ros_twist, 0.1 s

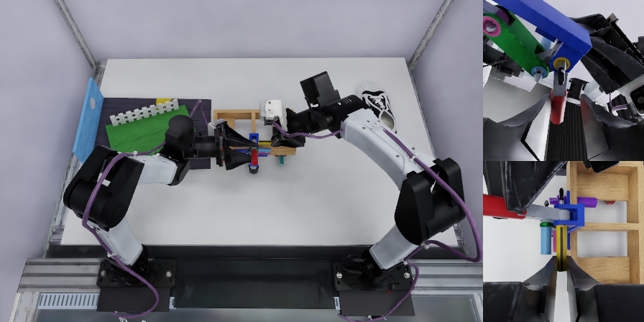R 308 -53 176, 9 77 -63, 99 0 14, 11. L 268 6 194, 12 -99 -9, 55 -1 84, 35. Camera -181 12 955, 48 2 -88, 1 -100 -2

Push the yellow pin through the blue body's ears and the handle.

right_twist: {linear: {x: 0.000, y: 0.000, z: 0.000}, angular: {x: 0.00, y: 0.00, z: 0.00}}
right_gripper: {position: 0.000}
left_twist: {linear: {x: -0.017, y: 0.063, z: 0.019}, angular: {x: -0.01, y: -0.01, z: -0.02}}
left_gripper: {position: 0.034}
